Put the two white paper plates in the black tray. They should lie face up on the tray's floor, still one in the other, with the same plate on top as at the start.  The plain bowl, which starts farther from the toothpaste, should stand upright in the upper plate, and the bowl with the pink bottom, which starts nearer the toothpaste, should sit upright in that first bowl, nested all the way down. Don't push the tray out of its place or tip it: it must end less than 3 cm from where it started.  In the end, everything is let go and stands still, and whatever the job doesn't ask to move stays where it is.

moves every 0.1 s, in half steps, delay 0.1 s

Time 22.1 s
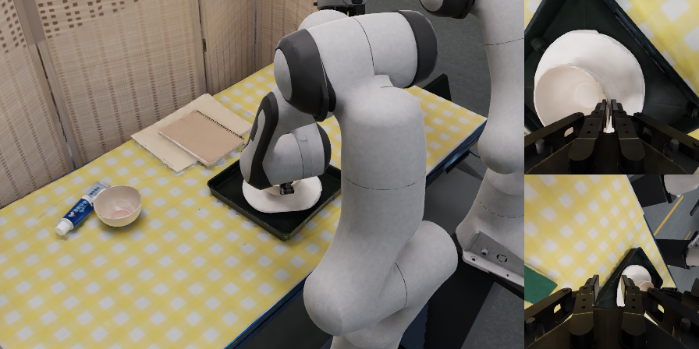C543 R548698567504582443505442418030e601607506 L512735487498597522509522403011e529591403

L500504500500500500518
L500502498500500500509
hold
hold
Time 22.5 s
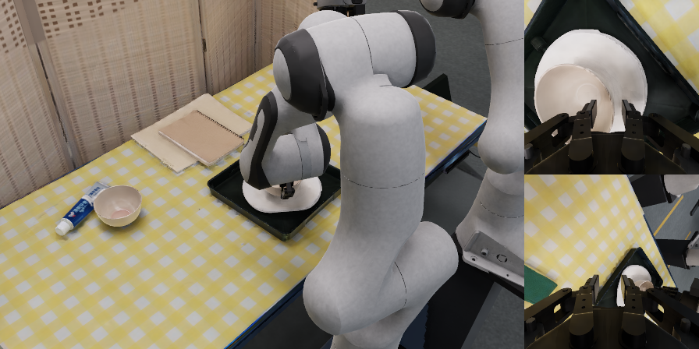C543 R548698567504582443505442418030e601607506 L512736488498597522510523403034e529591404

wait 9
L500478494
L500456488
L495426480
L491402468
L445402454496488500506
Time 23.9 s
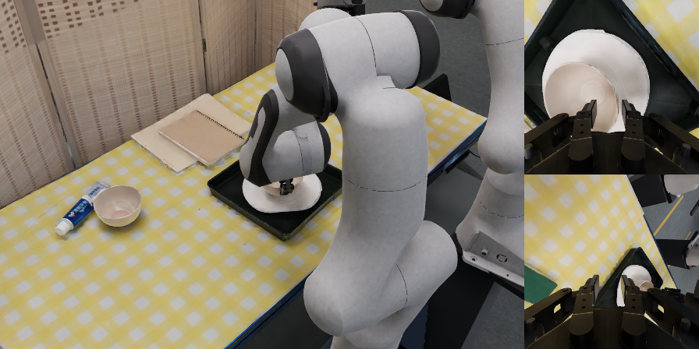C543 R548698567504582443505442418030e601607506 L512731489498597524511524403034e530590401

L405412445496478500506
L368438438496472500507
L348460438496470498500
L344480440496466496500
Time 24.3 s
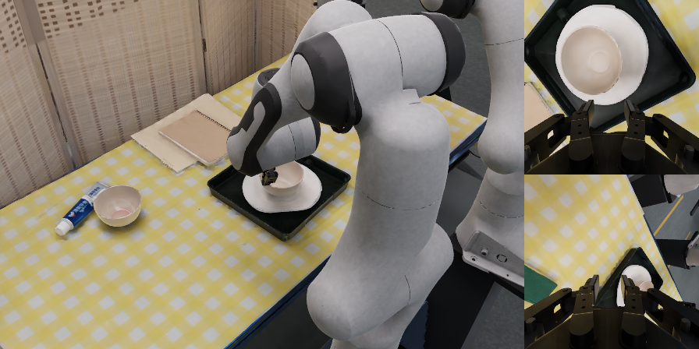C543 R548698567504582443505442418030e601607506 L497719484493597524521525405042e533585391

L343490450496460494500
L347494460496460494500
L345498470496460494500
L343506474496458494500
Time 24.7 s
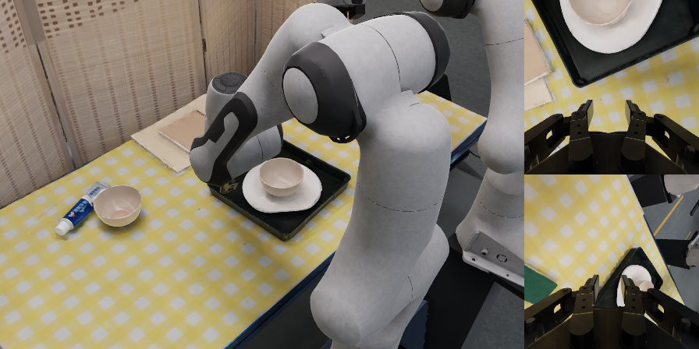C543 R548698567504582443505442418030e601607506 L471716474488597522540525412043e529585388

L341510476496456494500
L339516475496460494500
L337520477496464494500
L345528480496472494500
